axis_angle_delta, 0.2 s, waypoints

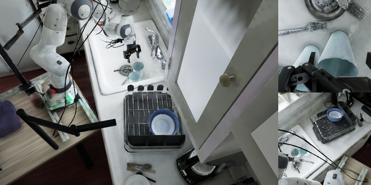R 542 1 -50, -9 -35 -93, 99 8 -13, 86. Camera -38 -923 1201, 30 44 -84, 82 -57 0

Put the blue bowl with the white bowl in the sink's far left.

position: -4.2 -4.7 7.9; rotation: 0.98 0.08 -0.18 16.4; gripper: 4.4
